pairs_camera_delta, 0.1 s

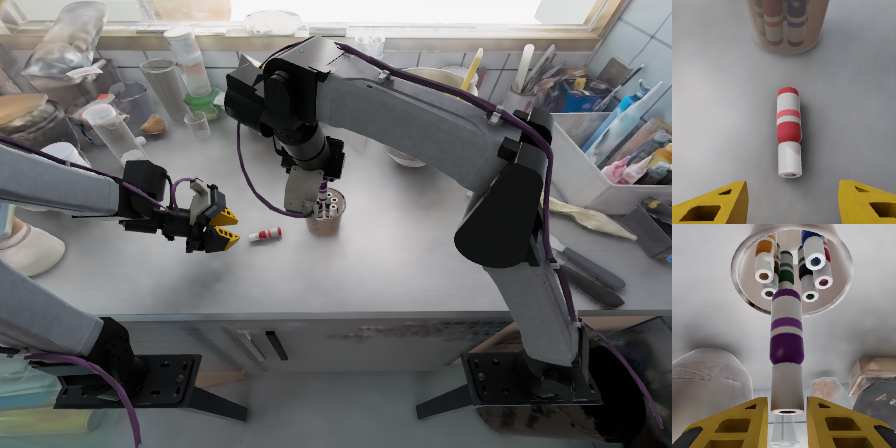R -28 -100 523, 11 12 99, -97 -19 13, 15. L -225 11 613, 81 14 57, 29 76 -59, 40. Camera 546, 1 -62 -79

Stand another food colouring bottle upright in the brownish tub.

R: position x=+0 y=+0 z=+0 rotation rx=+0.0 ry=+0.0 rz=+0.0 grip=-15 | L: position x=+1 y=+1 z=+2 rotation rx=-0.1 ry=-0.2 rz=+0.1 grip=+1
